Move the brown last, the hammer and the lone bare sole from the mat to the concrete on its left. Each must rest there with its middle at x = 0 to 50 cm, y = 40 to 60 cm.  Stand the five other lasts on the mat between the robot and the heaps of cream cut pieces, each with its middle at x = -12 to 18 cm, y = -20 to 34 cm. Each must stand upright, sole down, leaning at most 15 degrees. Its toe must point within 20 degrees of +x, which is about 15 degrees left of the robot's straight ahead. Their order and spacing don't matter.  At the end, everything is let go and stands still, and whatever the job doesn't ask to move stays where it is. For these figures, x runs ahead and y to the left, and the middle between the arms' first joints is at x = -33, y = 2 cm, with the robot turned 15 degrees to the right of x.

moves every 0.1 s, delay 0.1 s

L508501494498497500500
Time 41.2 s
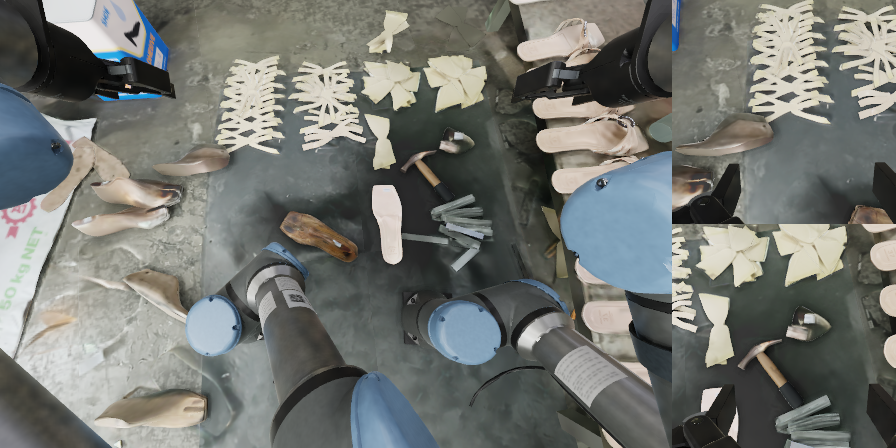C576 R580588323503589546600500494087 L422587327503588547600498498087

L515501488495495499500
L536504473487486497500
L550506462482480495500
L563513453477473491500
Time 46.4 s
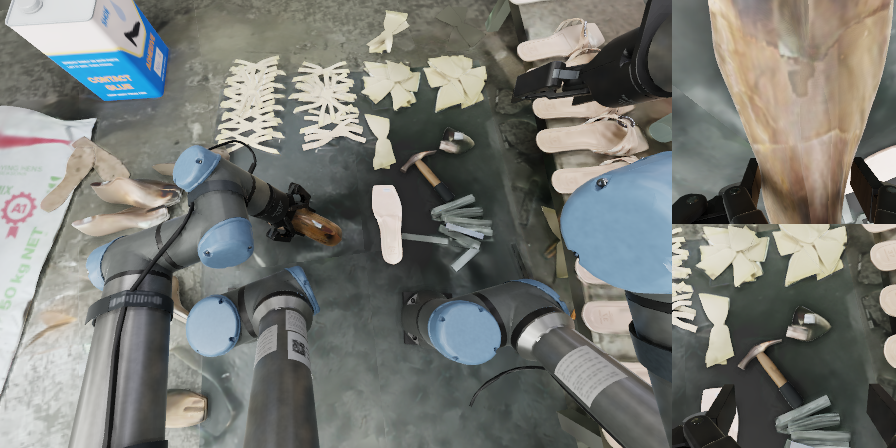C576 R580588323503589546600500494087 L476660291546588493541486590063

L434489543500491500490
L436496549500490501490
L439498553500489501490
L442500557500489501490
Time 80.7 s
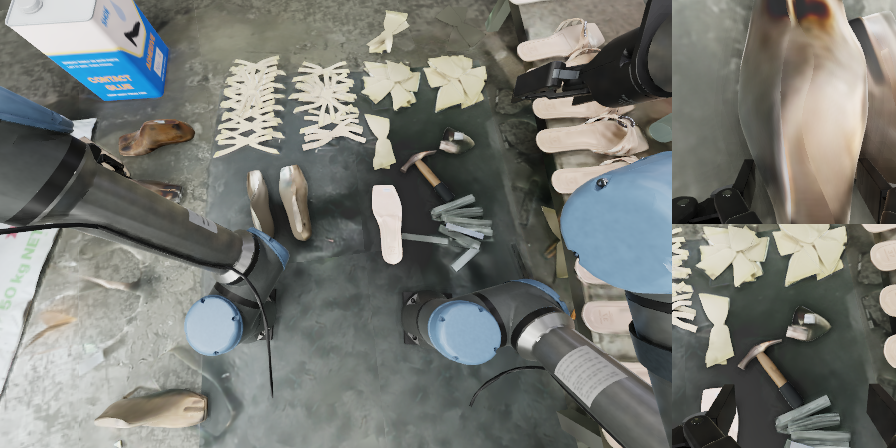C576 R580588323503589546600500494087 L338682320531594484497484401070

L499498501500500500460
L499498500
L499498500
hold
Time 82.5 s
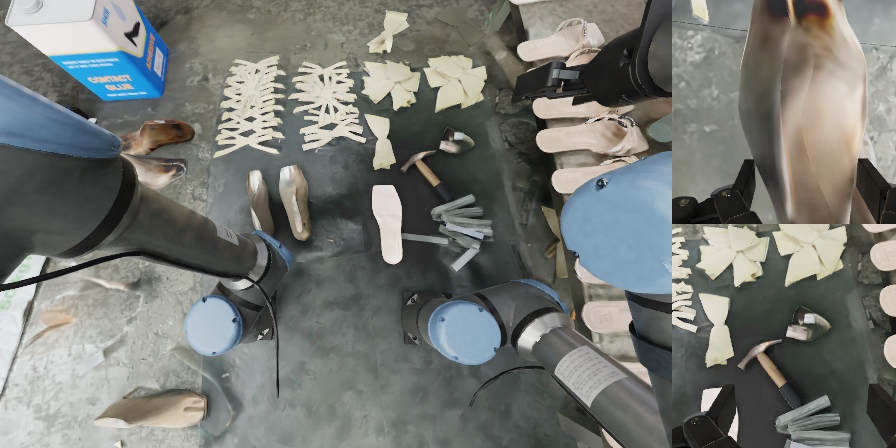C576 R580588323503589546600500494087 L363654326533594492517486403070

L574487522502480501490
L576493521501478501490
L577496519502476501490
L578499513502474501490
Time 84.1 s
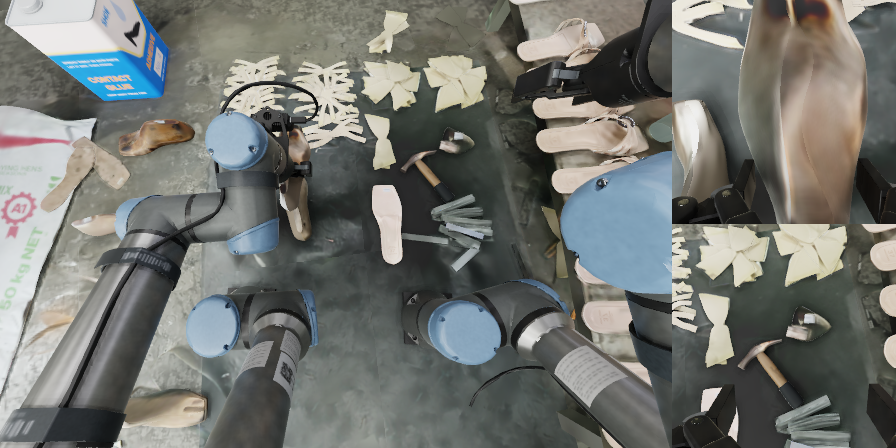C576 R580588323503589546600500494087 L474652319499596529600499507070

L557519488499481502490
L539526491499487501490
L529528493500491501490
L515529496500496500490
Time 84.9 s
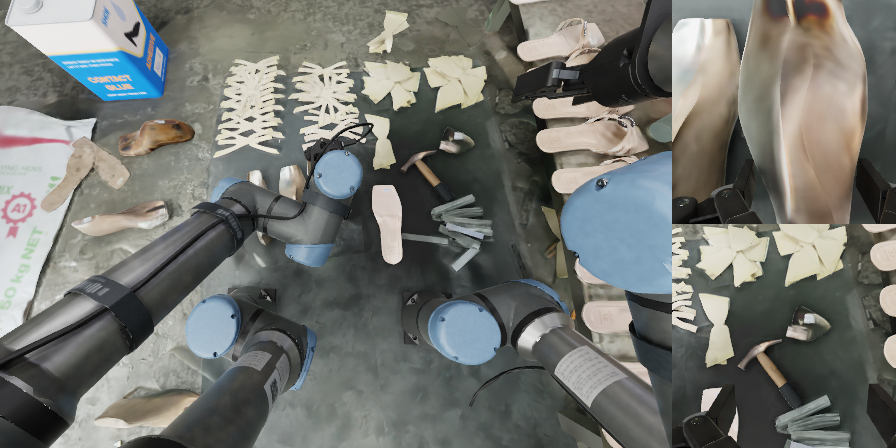C576 R580588323503589546600500494087 L493668314492596527596500527070

L501504500
hold
hold
L500505500
L500510500
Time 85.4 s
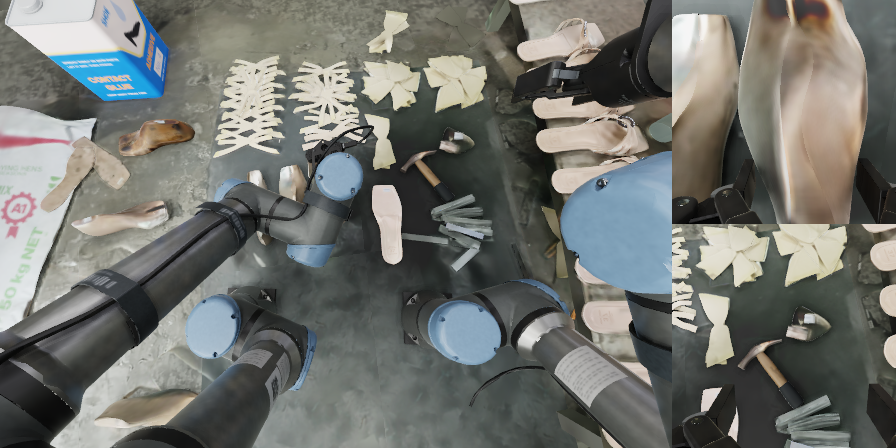C576 R580588323503589546600500494087 L494669314492596527596500527070

L500521500
L500528500501500500490
L500528499
L500523499
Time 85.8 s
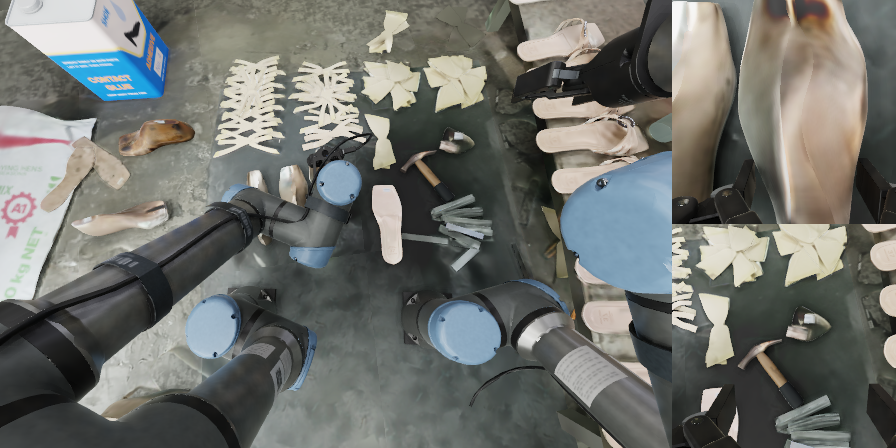C576 R580588323503589546600500494087 L494678314492596528596500527070

L500514499
L500510499
L500504500
L500503500
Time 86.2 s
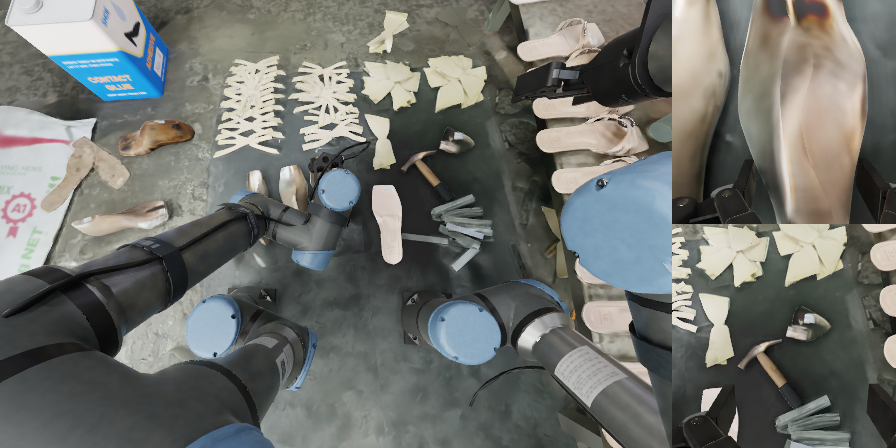C576 R580588323503589546600500494087 L494681314492596528596500527070

L500501500500500500519
L500500500500500500519
L500500500500500500519
L500500500500500500514
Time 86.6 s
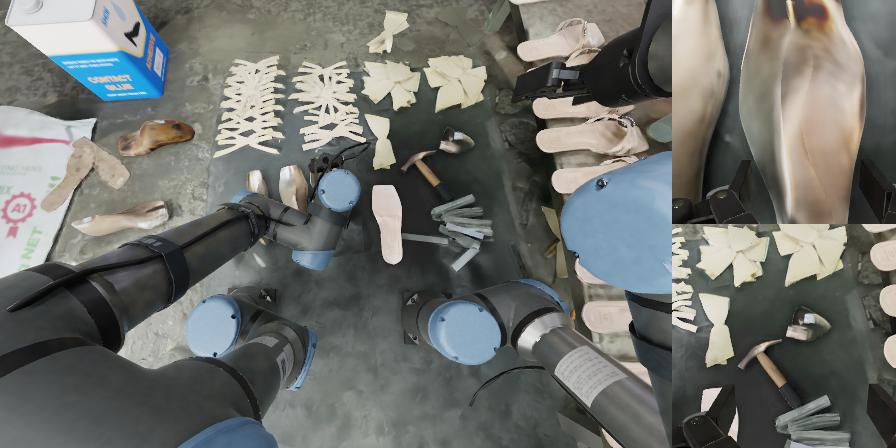C576 R580588323503589546600500494087 L494682314492596528596500527080

hold
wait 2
L502492498
L504483495
L519464488497502499500
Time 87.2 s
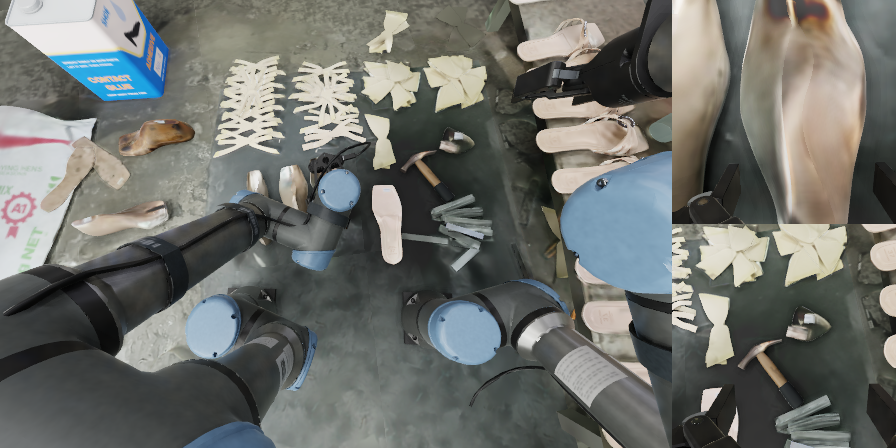C576 R580588323503589546600500494087 L494680314492596528596500527088

L532453482495504499500
L553456474491507498500
L563469470488508497500
L572490468485510497500
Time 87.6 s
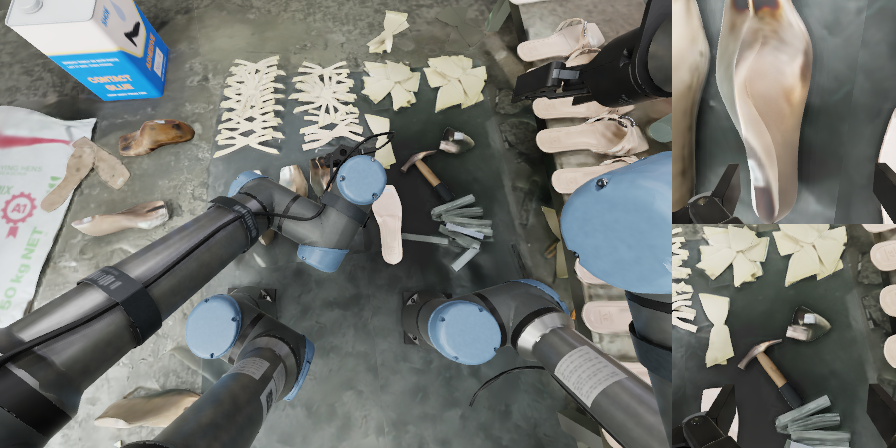C576 R580588323503589546600500494087 L507666306495598521598501521088

L573504469485510497500
L565527472488508498500
L555540476490506499500
L534542485494504500500
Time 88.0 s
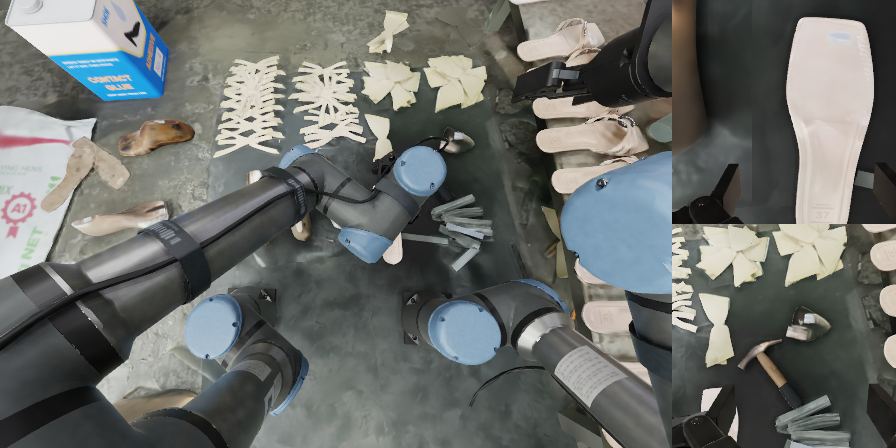C576 R580588323503589546600500494087 L534672294499600503600500509088

L520535492497502500500
L506518498
L502509498
hold
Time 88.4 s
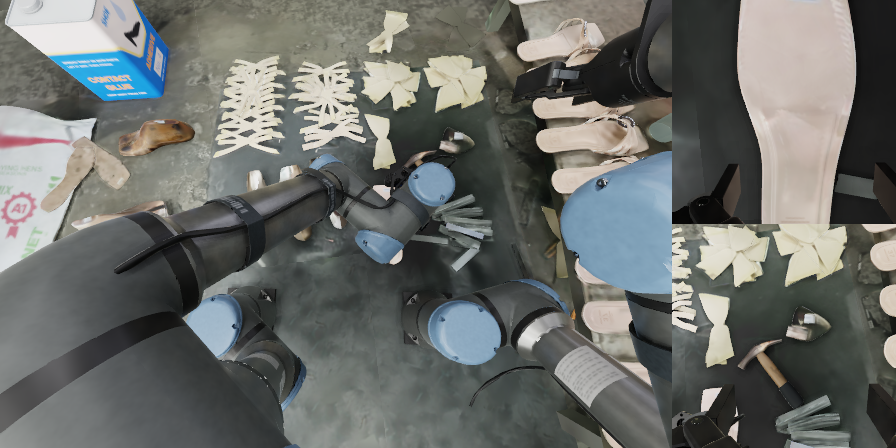C576 R580588323503589546600500494087 L539680292499600500600501508088

hold
L499506500
L498512500499500499500
L497521500
L498526500
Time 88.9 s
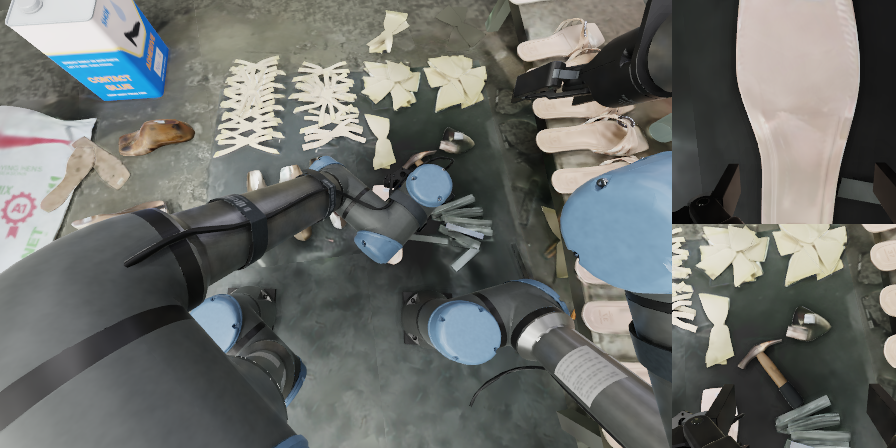C576 R580588323503589546600500494087 L538683292500600500600500508088

L498521500
L499513500
L499505500500500500492
L500503500500500500492
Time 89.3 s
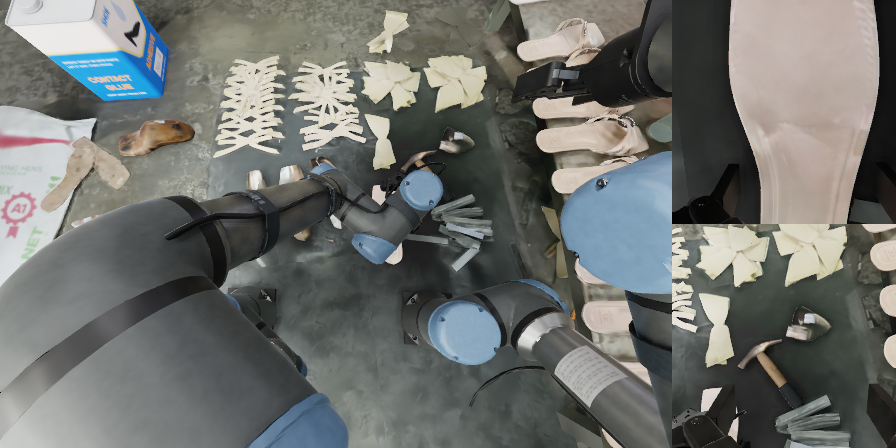C576 R580588323503589546600500494087 L538689293500600500600500508088

L500501500500500500493
hold
L500499500499500500460
L500498500499500500460
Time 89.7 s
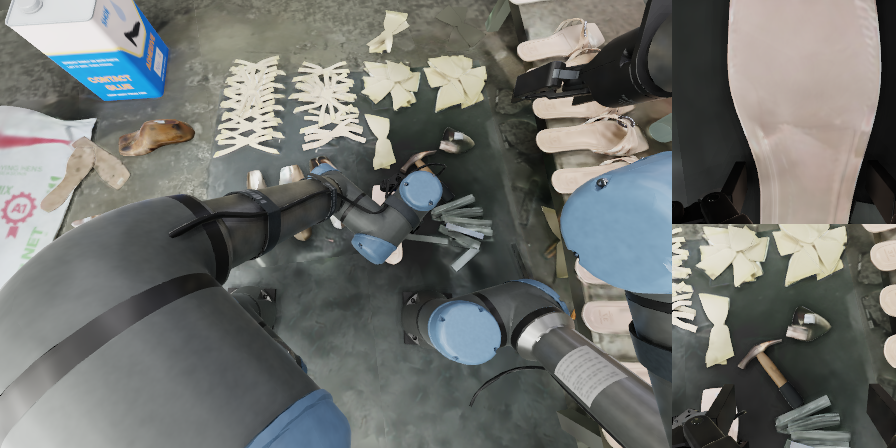C576 R580588323503589546600500494087 L538690292500600500600500508080

L500498500500500500460
L500499500501500500460
L500499500501500500460
L500499500500500500460
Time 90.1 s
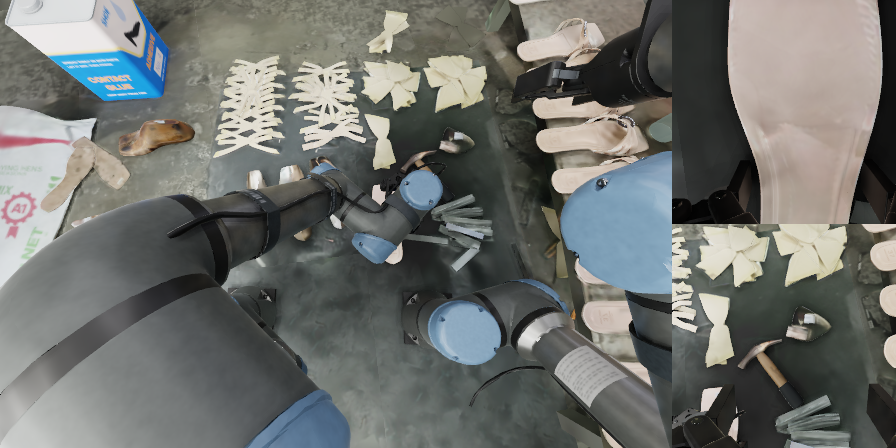C576 R580588323503589546600500494087 L538689293500600499600500508075

hold
hold
hold
hold
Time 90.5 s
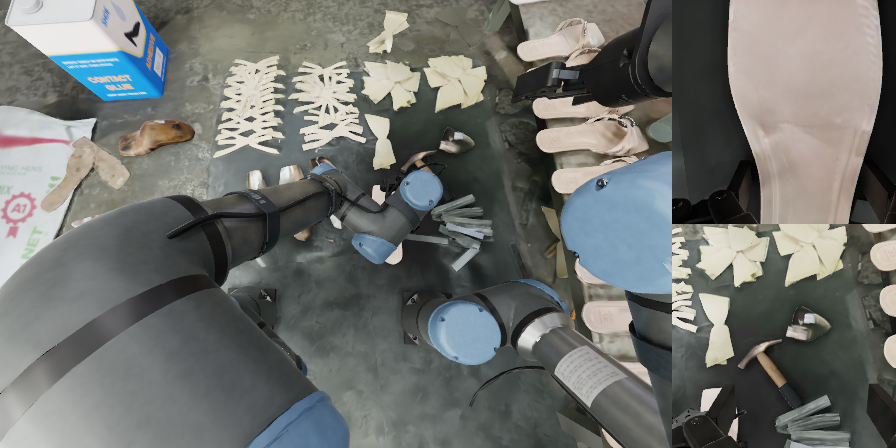C576 R580588323503589546600500494087 L538689292500600499600500508075

L499491501
L498482501
L489459502
L482444504500498500490
L466435508500493500490
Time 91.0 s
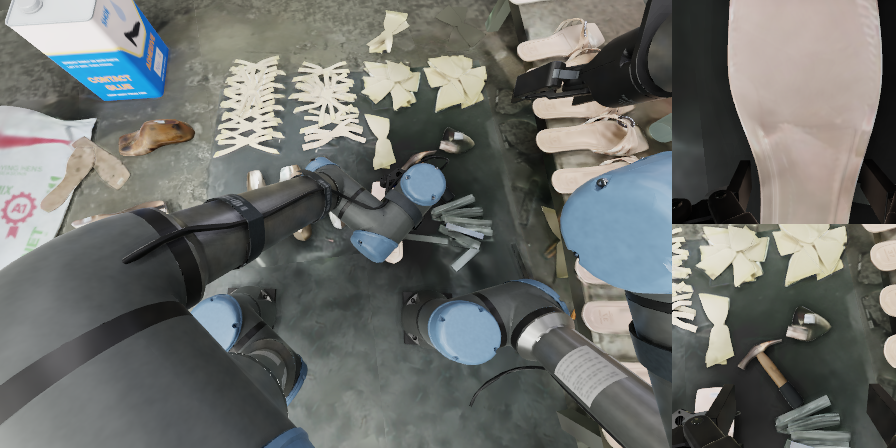C576 R580588323503589546600500494087 L536680293500600499600500508075

L455440511500489500490
L440452514500485500490
L433462514500483500490
L425474516500480500490
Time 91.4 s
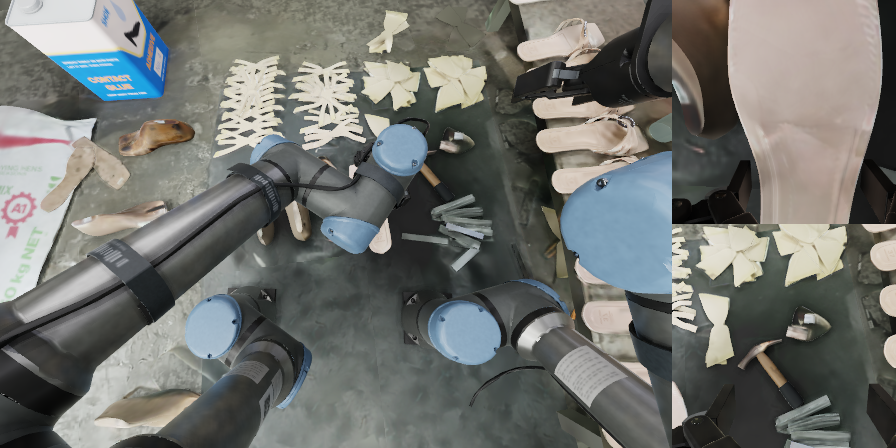C576 R580588323503589546600500494087 L518659297500600500598500522075

L424480516500479500490
L421489517500478500490
L421493516499477500490
L420498517499477500490
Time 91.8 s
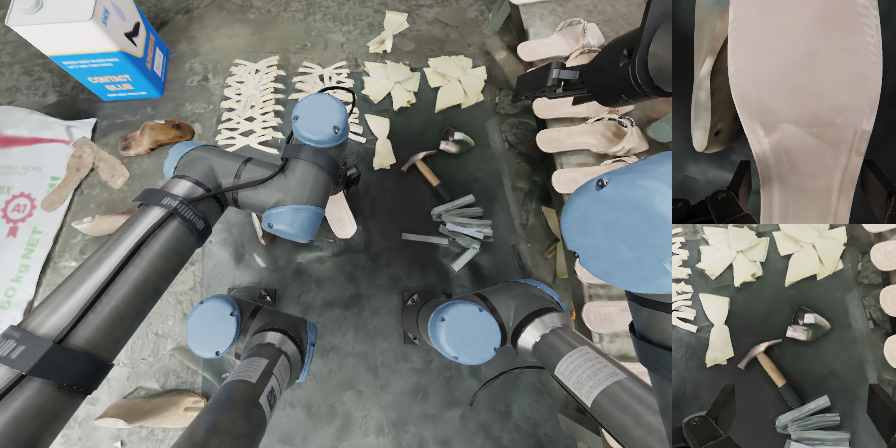C576 R580588323503589546600500494087 L487651305501600500586499551075

L421499517499476500490
L421501517500476501490
L420501516500475501490
L420502516500476500490
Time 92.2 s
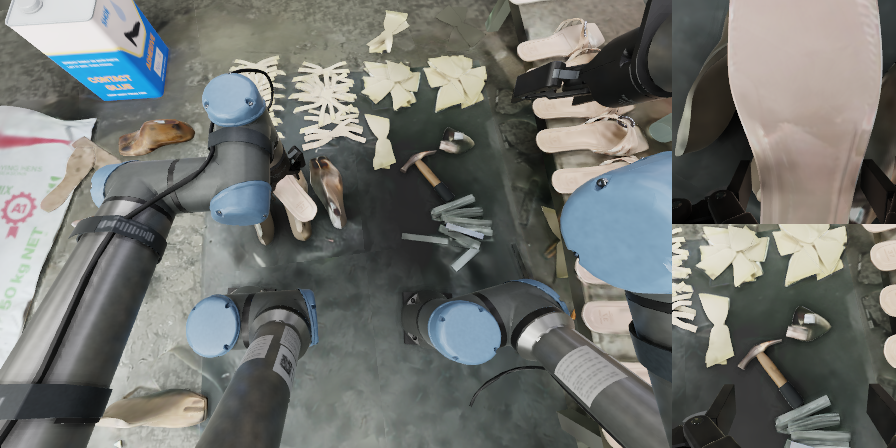C576 R580588323503589546600500494087 L461651311500600500570500572075

L420501517500475500490
L421501517499476500490
L421500518499475500490
L420501518500476500490
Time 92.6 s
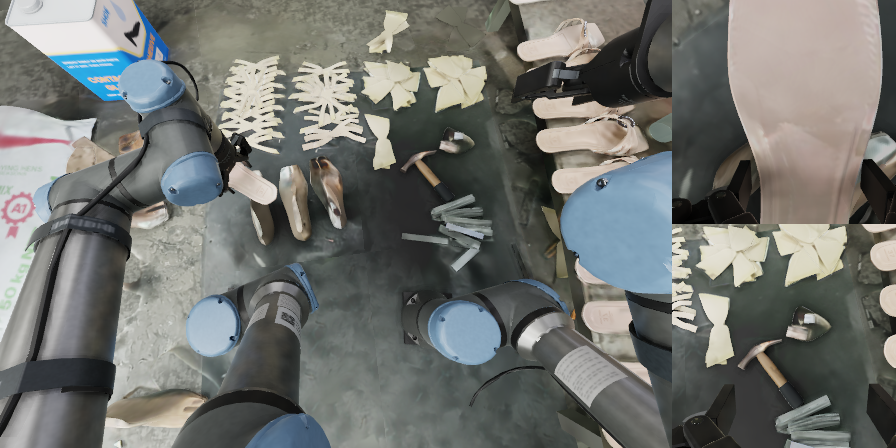C576 R580588323503589546600500494087 L428651318500600500541500591075

L421501518500476500490
L421502518500477500490
L421502518500477499490
L421506517500478500490
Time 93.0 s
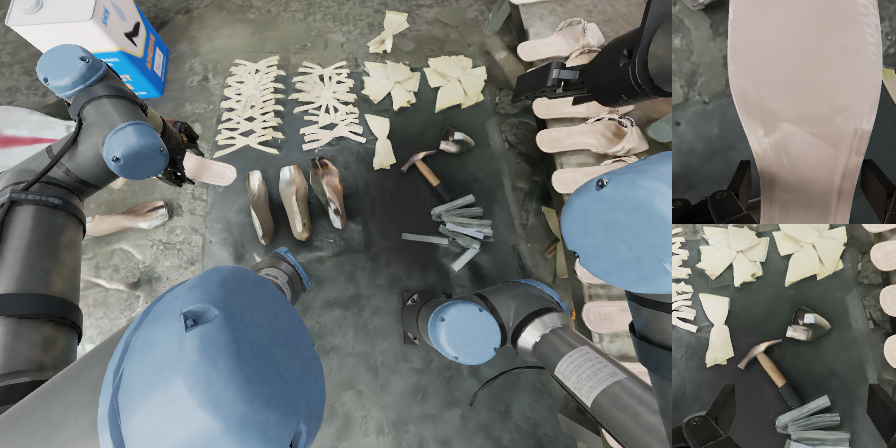C576 R580588323503589546600500494087 L399651325500600500511500599075

L422509518500479500490
L425521517499481500490
L428529516499482499490
L442546512499486499490
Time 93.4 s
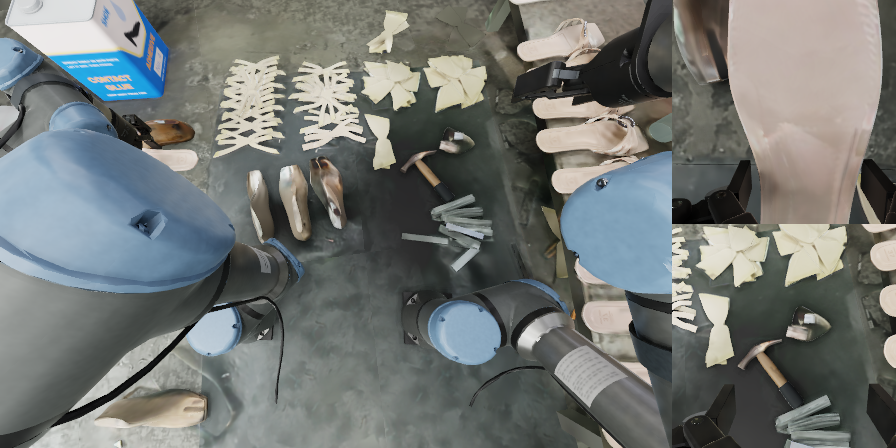C576 R580588323503589546600500494087 L375656331500600500489500599075

L453555510500489500490
L474551506500495500490
L487540502
L498520500
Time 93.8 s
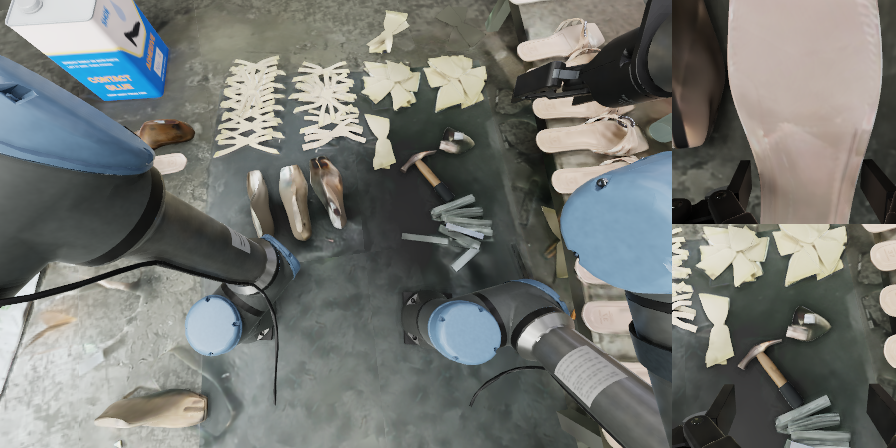C576 R580588323503589546600500494087 L359674335500600500477500597075

L500510499
hold
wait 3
L501506499
L500511499
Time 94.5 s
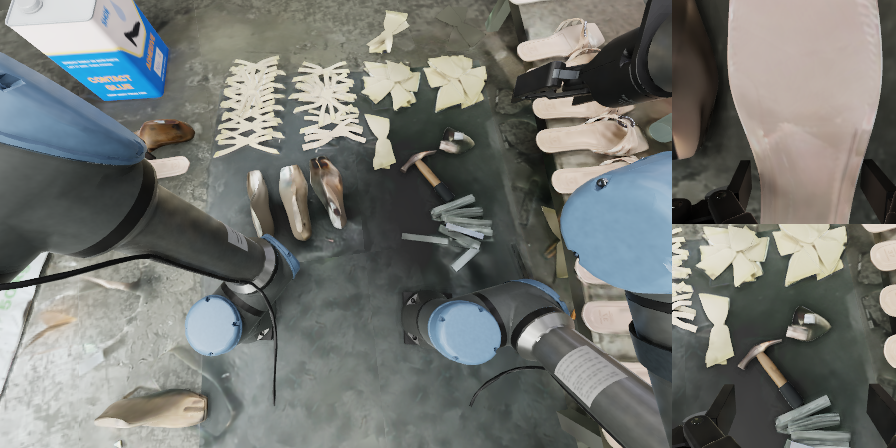C576 R580588323503589546600500494087 L359676335500600500477500597075

L500521500
L500528500
L501528500
L501523500
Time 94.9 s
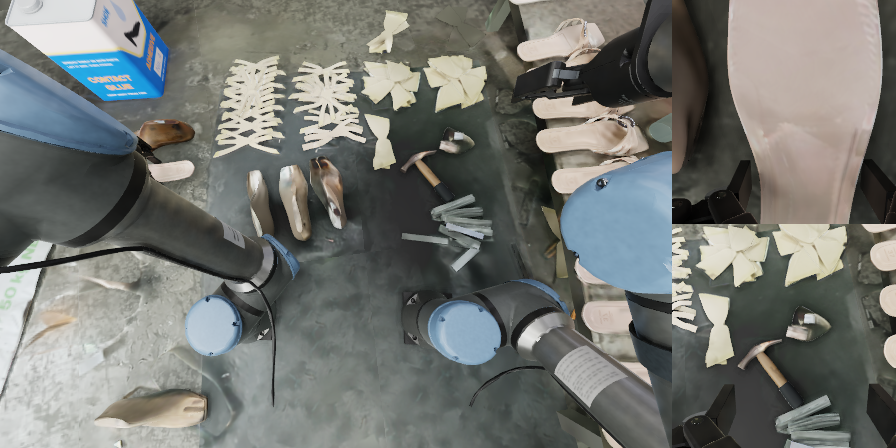C576 R580588323503589546600500494087 L359684335500600500477500597075

L501514500
L501509500
L500504500
L500503500
